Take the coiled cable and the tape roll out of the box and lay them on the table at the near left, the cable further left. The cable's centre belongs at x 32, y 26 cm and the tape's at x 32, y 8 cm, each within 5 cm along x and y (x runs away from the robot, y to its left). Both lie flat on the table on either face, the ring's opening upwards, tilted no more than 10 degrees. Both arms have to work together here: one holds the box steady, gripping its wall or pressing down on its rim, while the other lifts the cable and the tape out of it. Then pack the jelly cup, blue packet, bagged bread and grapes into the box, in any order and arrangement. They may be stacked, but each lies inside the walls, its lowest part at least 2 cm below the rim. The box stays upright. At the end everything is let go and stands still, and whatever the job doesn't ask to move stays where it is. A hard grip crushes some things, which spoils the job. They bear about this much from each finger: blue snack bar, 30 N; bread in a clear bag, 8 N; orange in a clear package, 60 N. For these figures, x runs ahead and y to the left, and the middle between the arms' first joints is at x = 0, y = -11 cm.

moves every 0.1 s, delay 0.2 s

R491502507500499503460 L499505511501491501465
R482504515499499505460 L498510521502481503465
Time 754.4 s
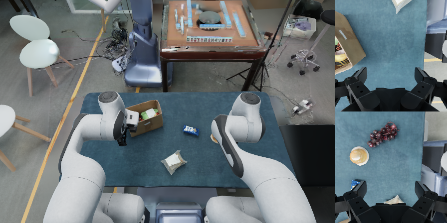C556 R569726355499600499494499400085e563639238 L442723359500600502495502400085e438640240

R463508529499498511460 L497518537503467505466
R448513542498497515465 L496526548503458506482
R437518553497495518479 L496531557503453507500
R433522560495495519491 L495533561502451507500
R432523564495495520500 L494533563502451507500
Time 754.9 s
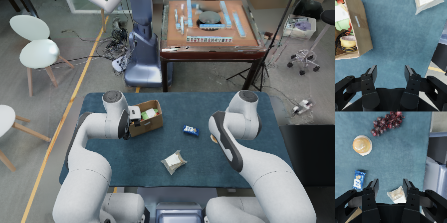C556 R559726361490599501495500400040e564637244 L442725367495600508527509404050e442638246

R433524565495495520500 L493533565502451507500
R434523565495495520500 L494532565503451507500
R434522565496495520500 L494532565504450506500
R434521565496495520500 L495532566504450506500
R433520565497495520500 L495532566505450506500
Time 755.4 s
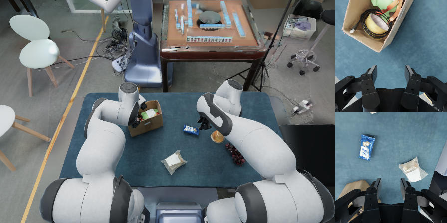C556 R534732382465594496501497400035e564632271 L441735387481598506578519440050e446632272

R433520565498495520500 L495531564504452506500
R432520564498495520500 L495531560503453506500
R431520562497494520500 L496526550502462505500
R429519561496494520500 L497522541501470504500
R428519562497494520500 L499514526500482503500
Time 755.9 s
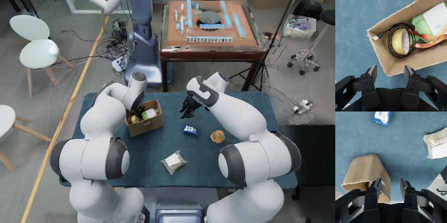C556 R510738403443582493507496400035e559637299 L439745408472596500596528498050e440635299

R428519563497494521500 L500508515499490503500
R429519562498494521500 L499503507499495503500
R431518562498494522500 L499501503499497503500
R439516557498495520500 L498501501499498503500
R447514553498496519500 L498502501499498503500
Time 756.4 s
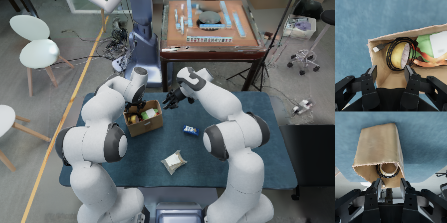C556 R484744424426566487514496401035e552652324 L440749416472596495595528517050e437640312

R460510543498497516500 L499503501499498503500
R469506534499497513500 L500503502
R481501523499498509500 L500503502
R489497514499499507500 L500503502
R494495508498500505500 L499501501
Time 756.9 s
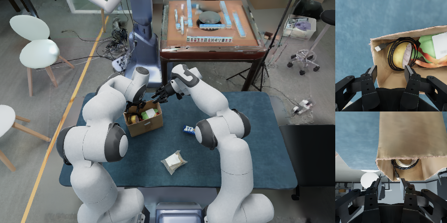C556 R468749438417553482519498402035e549671340 L439749416470595494593531519050e437640312

R496494504498500504500
R497495502498500504500
R497497502498501504500
R498499502498501503500
R499501502
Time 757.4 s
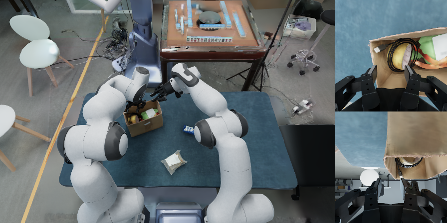C556 R466748441416551482520499402035e549675343 L439750417470595493593531519050e437641313

hold
hold
hold
hold
hold
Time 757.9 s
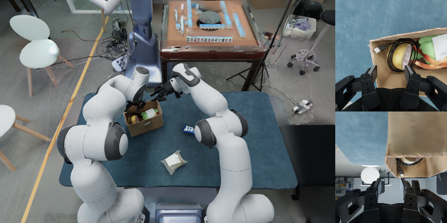C556 R466749441414548482520498402035e549677343 L439750417470595494593531519050e437641313

hold
hold
hold
R500508499 L500512499499503504510
R500517500 L501525500499504508510
R499523500 L499540499498503510509
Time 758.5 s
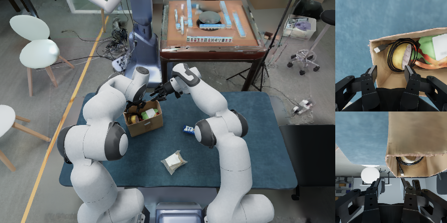C556 R466748442414548482519498402035e549677344 L439749417469595494593532518050e437641314

R499527500 L499552499497502511500
R499526502 L495554500497500507500
R499524503 L492550501498500503500
R498516505503500500500 L492541503
R498510505504500500500 L493534506
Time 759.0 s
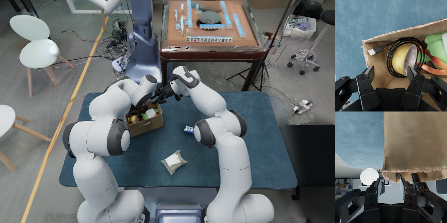C556 R466755440414548480520494402035e549679345 L438761415457590493589544514060e437644319

R498504506504500500465 L496528506502499497500
R498502505504500500465 L499526505502499497500
R499502505504500500466 L501520505502500497500
R499503504504500500480 L502516504
R499504502503499500494 L504511504503500494500
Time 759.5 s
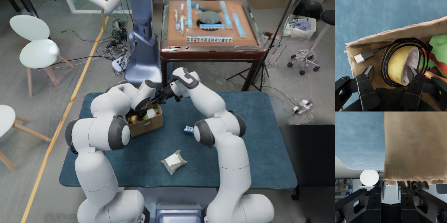C556 R466758441414548480519495402013e549681346 L435771415457590491589544514060e436648324

R499504501503499500495 L506508504504500491500
R499504501502500500495 L507506503504500487500
R499504501501500500495 L508505500503499485500
R499504501 L508502497502500483500
R499504501 L508499496502500482500
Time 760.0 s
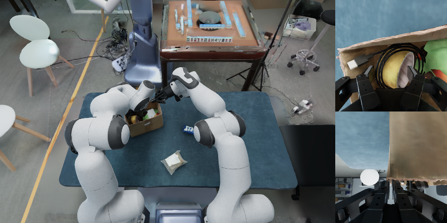C556 R466757441414548481520497402005e549681346 L437773418462592495591539515060e435648325

R499504501 L509496495503501482500
R499504501 L510495495503501482500
R499504501 L511495494503501482500
R500504500 L512495494503500483500
R500504500 L514496496504498486500
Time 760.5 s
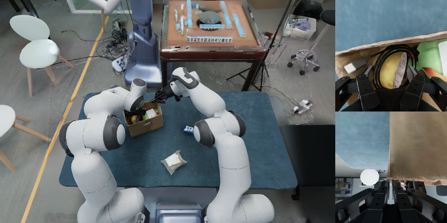C556 R466757441414548481520497402005e549681346 L439772418479598496596522516060e432647323

R500504500 L515496497504496489500
R500504500 L517497498503494491500
R500504500 L519497499503493492500
R500504500 L518496500503492493500
R500504500 L517496501503491493500
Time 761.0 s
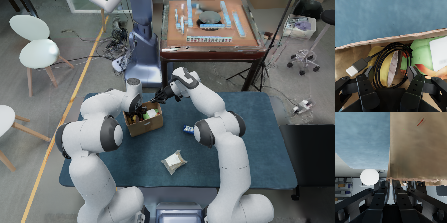C556 R466757442414548481520497402005e549681346 L443771418490599497597510520060e431646321

R500504500 L513497500503493494500
R500504500 L509497500503494495500
R500504500 L506498499502496496500
R500504500 L505498499502496497500
R500504500 L505498499502497497500
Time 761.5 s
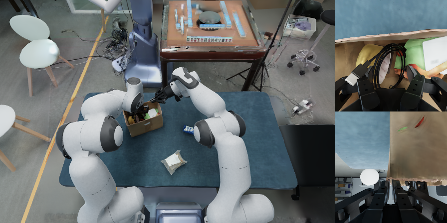C556 R466757442414548481520498402005e549681346 L446770419494600498597507525060e431645321

R500504500 L505498499502497497500
R500504500 L504499498502498497500
R500504500 L502499497
R500504500 L500500497
R500504500 L499500498
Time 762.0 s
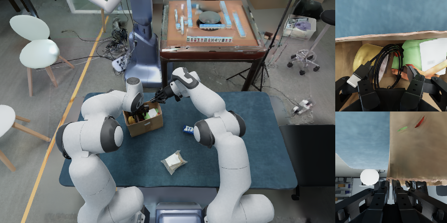C556 R466757442414548481520498402005e549681346 L448770419496600499596504528060e431645320

R500504500 L498500499
R500504500 L498500500
R500504500 L498500501
R500504500 L498500501
R500504500
R500504500
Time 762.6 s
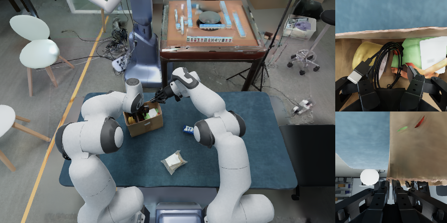C556 R466757442414548481520498402005e549681346 L448770418497600499596503529060e432644319

R500504500
R500504500
R500504500 L500498501500500500460
R500504500 L500496501500500500460
R500504500 L500494501500500500460
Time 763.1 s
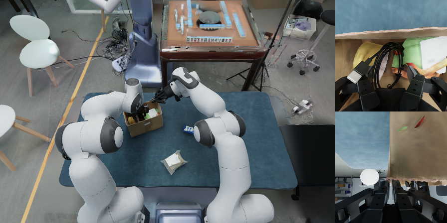C556 R466757442414548481520498402005e549681346 L448770418497600499596503528059e432644319

R500504500 L501493500499500500460
R500504500 L502492499499500500472
R500504500 L501491498498500500481
R500504500 L500482501498500500492
R500504500 L498474504498500500492
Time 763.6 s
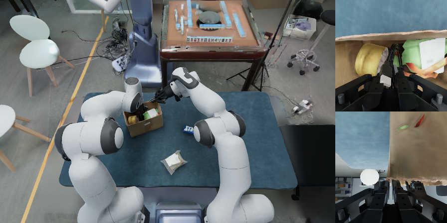C556 R466757442414548481520498402005e549681346 L447767419497600501596503528008e432644318

R500504500 L497462506498500501492
R500504500 L496453507
R500504500 L496441504
R500504500 L497434501
R500504500 L498435499
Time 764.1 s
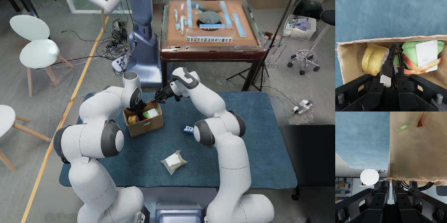C556 R466757442414548481520498402005e549681346 L446757421497600501596503528008e433641314

R500504500 L498439498
R500504500 L499454497
R500504500 L499467498
R500504500 L499482499
R500504500 L499493499497500499492
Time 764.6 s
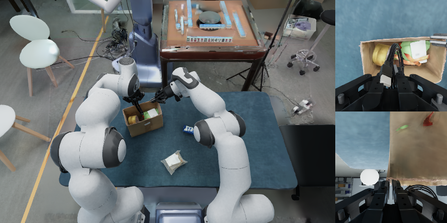C556 R466757442414548481520498402005e549681346 L446735421496600502596503528008e437637306

R500504500 L499498500497500499492
R500504500 L499500499497499499492
R500504500
R500504500
R500504500
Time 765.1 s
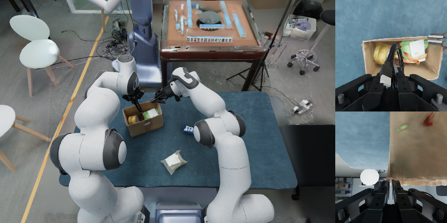C556 R466757442414548481520498402005e549681346 L446732420497600501596503528008e437637304

R500504500 L501499503
R500504500 L501500504
R500504500 L502502504
R500504500 L501503503
R500504500 L501504502
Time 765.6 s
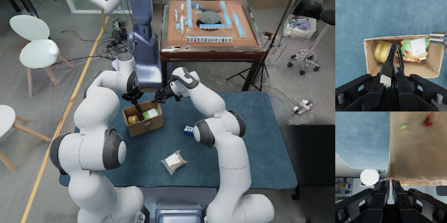C556 R466757442414548481520498402005e549681346 L445731420497600499596503528008e437637305

R500504500 L500502502
R500504500
R500504500
R500504500
R500504500
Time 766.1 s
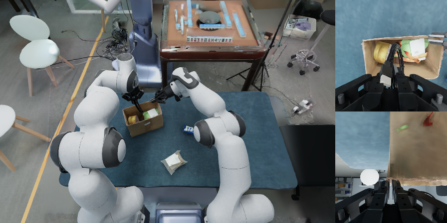C556 R466757442414548481520498402005e549681346 L445732421497600499596503528008e436637306

R500504500
R500504500
R500504500
R500504500
R500504500
R500504500
R500504500 L498490496
R500504500 L496481493
R500504500 L484479474501507495492
R500504500 L473479456502514488492
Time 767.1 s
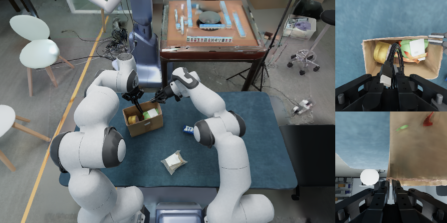C556 R466757442414548481520498402005e549681346 L445731421497600499596503528008e437637305

R500504500 L458486434503520483492
R500504500 L447493419504522482492
R500504500 L445501411504523482492
R500504500 L450507411505523481492
R500504500 L460519419505520479492
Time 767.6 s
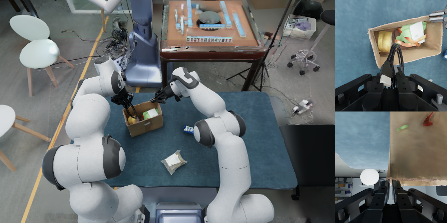C556 R466757442414548481520498402005e549681346 L434726406516599497598484511008e438634294

R500504500 L466530428505516477492
R500504500 L473548439503510475492
R500504500 L476561447502506474492
R500504500 L479573455501503472492
R500504500 L479581461500502471492
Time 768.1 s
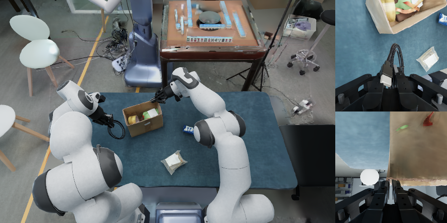C556 R466757442414548481520498402005e549681346 L416735378542590493590457491008e437632284

R500504500 L479585465499501471492
R500504500 L477586466498501471492
R500504500 L479581471498501472492
R500504500 L479574477499501474492
R500504500 L483564488501501481492
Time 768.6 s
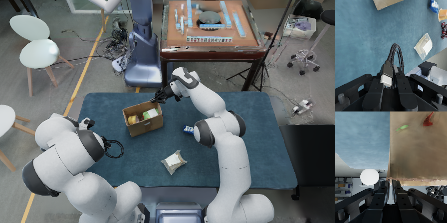C556 R466757442414548481520498402005e549681346 L408762361571570489570429493008e421637299

R500504500 L487557496502500488492
R500504500 L492544502502500494492
R500504500 L495533505503501498492
R500504500 L495525505503501500492
R500504500 L495522505504500501492
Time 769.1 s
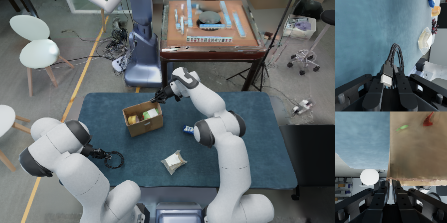C556 R466757442414548481520498402005e549681346 L404785355584553487553416496008e402652315

R500504500 L496517505504500502492
R500504500 L497514504504500502492
R500504500 L497511503504500502514
R500504500 L497509503503501501514
R500504500 L497509503503501501514
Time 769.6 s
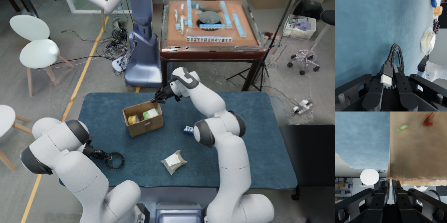C556 R466757442414548481520498402005e549681346 L404789355584553487553415496008e399656318

R500504500 L498508502503500501505
R500504500 L499507501
R500504500 L499504500
R500504500
R500504500
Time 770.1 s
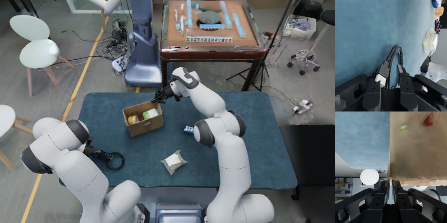C556 R466757442414548481520498402005e549681346 L403791356583554489553416493022e399656319

R500504500
R500504500
R500504500
R500504500
R500504500
R500504500
R500504500
R500504500
R500504500 L494497500501500514500
R500504500 L487495501503500528500
R500504500 L486488500503500534500
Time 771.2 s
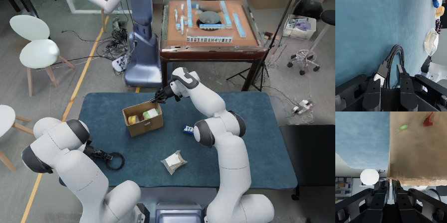C556 R466757442414548481520498402005e549681346 L403792356583555489554416493022e400656319

R500504500 L486479498503500534500
R500504500 L496462499500498527520
R500504500 L506450498498497519520
R500504500 L517441508497493521519
R500504500 L525437519496490526506
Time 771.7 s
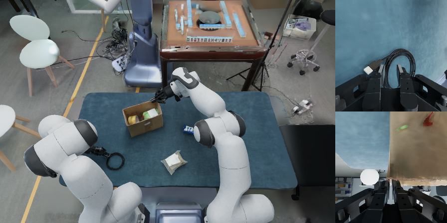C556 R466757442414548481520498402005e549681346 L399787361562578494578438489029e413645311

R500504500 L532434527496487531500
R500504500 L538432531496486532500
R500504500 L538435532497485533500
R500504500 L535439532498485533500
R500504500 L532452535499486532500
